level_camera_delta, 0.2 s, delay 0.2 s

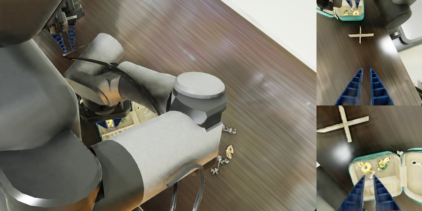R -123 924 413, 1 100 1, 99 -1 17, 16. L -240 852 609, 16 86 -48, -95 0 -32, 15. Camera 955, 0 89 45, 100 0 0

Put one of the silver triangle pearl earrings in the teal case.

R500506500499500501515 L500500500500500500501
